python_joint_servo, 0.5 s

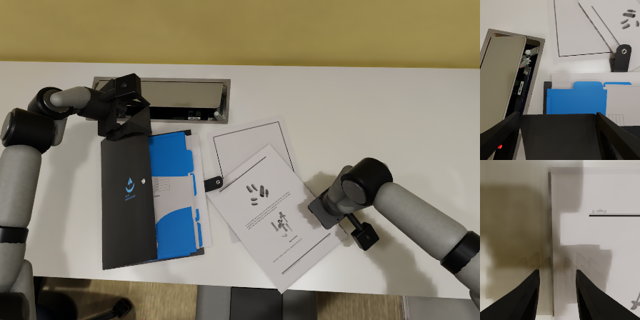R joints -44 41 -62 -95 -114 -71 -11, 381 -156 31, 0 1 -100, -65 76 1, 31. L joints -27 45 -10 -86 0 12 -84, 542 261 172, 12 -62 -77, -98 -19 0, 65. Camera 259 10 801, 29 6 -95, 5 -100 -5
right.servo_j([-0.766, 0.710, -1.080, -1.660, -1.982, -1.239, -0.199])
right.gripper.move(0.031)
left.servo_j([-0.468, 0.785, -0.180, -1.498, 0.008, 0.216, -1.467])
left.gripper.move(0.065)

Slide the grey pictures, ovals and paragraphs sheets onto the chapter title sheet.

right.servo_j([-0.764, 0.685, -1.106, -1.605, -2.020, -1.209, -0.167])
right.gripper.move(0.000)
left.gripper.move(0.055)
